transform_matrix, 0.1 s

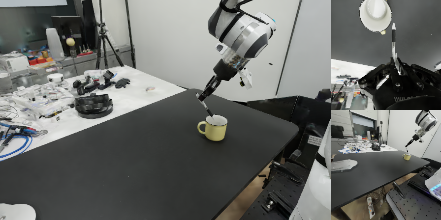R 485 -230 205, 45 26 -85, -45 89 3, 13. Camera 27 419 559, 63 -62 -47, -70 -72 0
matrix: -0.770 -0.451 0.452 0.485 -0.369 0.892 0.261 -0.230 -0.521 0.035 -0.853 0.205; gripper: 0.013

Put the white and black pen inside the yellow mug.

matrix: -0.751 -0.482 0.451 0.497 -0.411 0.876 0.252 -0.257 -0.517 0.004 -0.856 0.203; gripper: 0.000
